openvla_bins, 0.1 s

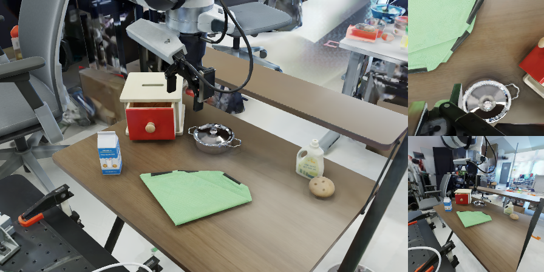R -43 -75 831, -8 80 60, -65 -49 57, 88. Camera 568, 0 -82 -57

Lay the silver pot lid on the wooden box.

134 131 137 126 134 128 255
